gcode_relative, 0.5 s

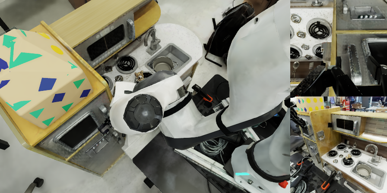R 438 282 344, 43 1 -90, -3 100 0, 45. Camera 191 364 976, 33 -30 -89, -68 -74 0

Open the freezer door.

G91 G1 X9.2 Y0.9 Z-5.6 A-0.2 B0.3 C0.1 S39.8
